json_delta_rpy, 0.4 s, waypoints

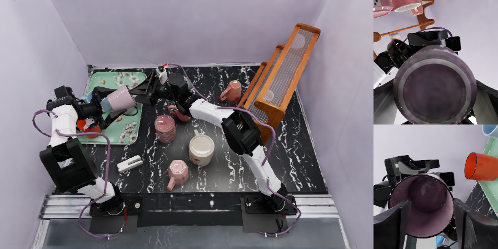R 386 233 228, 25 97 -1, 17 -6 -98, 58. L 347 292 231, 51 -70 -49, 86 45 25, 85. Camera -179 20 953, 50 1 -86, 0 -100 -1

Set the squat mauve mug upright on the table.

{"right": {"position": {"x": -2.8, "y": 16.9, "z": -28.9}, "rotation": {"roll": -1.7, "pitch": 2.0, "yaw": 0.1}}, "left": {"position": {"x": 0.1, "y": 0.3, "z": -0.7}, "rotation": {"roll": 0.1, "pitch": 0.1, "yaw": 0.0}, "grip": 0.50}}
